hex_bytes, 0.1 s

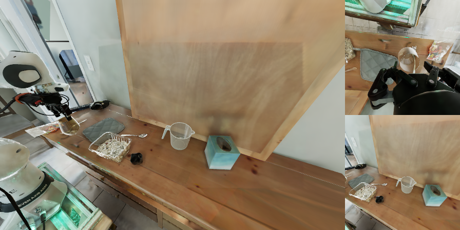R -626 418 521, -1 100 -1, -96 0 29, 88. Camera 536, 3 57 82, 100 -5 0

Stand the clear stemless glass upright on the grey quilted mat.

7FF7FE827800800800000
